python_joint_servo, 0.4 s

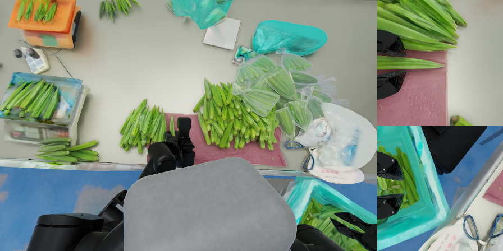R joints 70 -25 -59 -95 -4 -11 71, -1 -588 73, 29 24 -93, 64 -76 0, 23. L joints 5 5 -30 -118 52 60 83, 348 96 21, 53 29 -79, 11 -95 -28, 25. Camera 153 11 862, 27 1 -96, 3 -100 0
right.servo_j([1.223, -0.438, -1.027, -1.661, -0.069, -0.194, 1.245])
right.gripper.move(0.023)
left.servo_j([0.093, 0.092, -0.531, -2.051, 0.902, 1.041, 1.452])
left.gripper.move(0.025)

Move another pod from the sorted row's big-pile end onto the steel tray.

right.gripper.move(0.024)
left.servo_j([0.090, 0.094, -0.508, -2.074, 0.944, 1.074, 1.451])
left.gripper.move(0.010)
